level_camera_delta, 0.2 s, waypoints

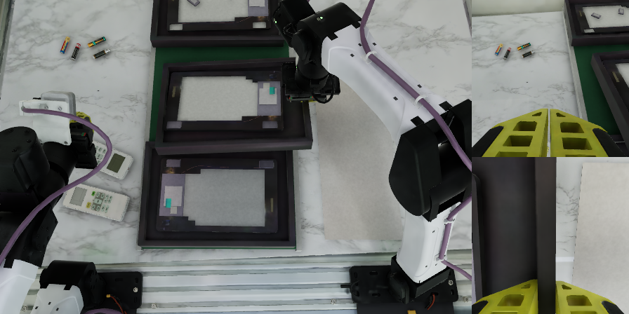R 120 762 367, 3 100 6, 100 -3 2, 11. L -287 652 280, 6 48 88, 100 1 -8, 0. Camera 856, -2 95 30, 100 3 0

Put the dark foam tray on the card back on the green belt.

R481488531517502505489 L500500500
